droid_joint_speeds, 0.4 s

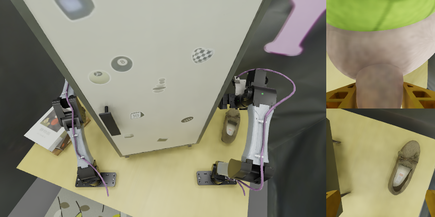R joints -13 76 97 -84 -7 -12, 268 -352 315, 47 1 -88, 0 -100 -1, 93. L joints 12 135 122 -68 34 -30, 499 321 110, 24 -52 -82, 56 -61 56, 39. Camera -167 -25 985, 52 -1 -85, -2 -100 1

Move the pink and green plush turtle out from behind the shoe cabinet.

[0.00, 0.00, 0.00, 0.00, 0.00, 0.00, 0.00, 0.01, 0.01, -0.04, 0.04, 0.00, 0.01, 0.66]
